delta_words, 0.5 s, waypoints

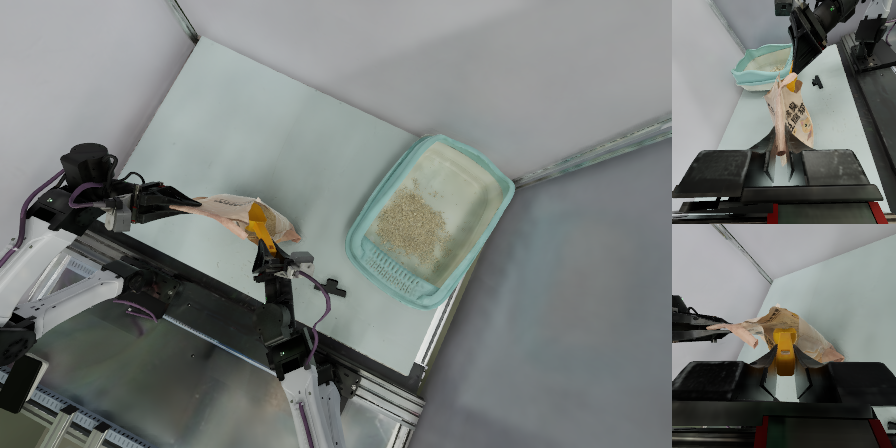R -156 670 30, -15 18 97, 81 59 2, 21. L -320 639 111, 96 13 -25, -28 37 -88, 11. Camera 907, 1 99 11, 100 -1 0

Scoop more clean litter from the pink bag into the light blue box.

R left 12 down 6 near 28 tipaway 7 cw 1 tipright 4 close 21 L left 14 down 8 near 30 tipaway 7 tipright 3 close 11
